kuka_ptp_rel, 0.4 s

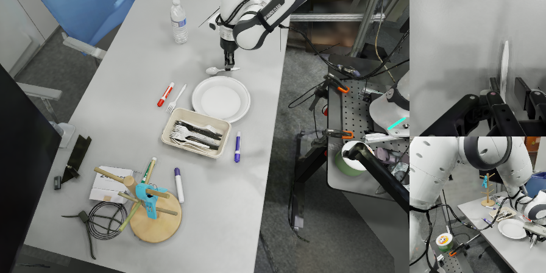R joints -11 38 -1 -109 1 148 -28, 613 -125 27, 0 0 -100, -28 96 0, 27. Camera 536 660 893, 10 -45 -89, -98 -21 -1

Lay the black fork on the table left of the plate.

PTP_REL {A1 -4.48, A2 -2.48, A3 -0.97, A4 1.98, A5 0.88, A6 -4.60, A7 -5.73}
GRIP(55.9)
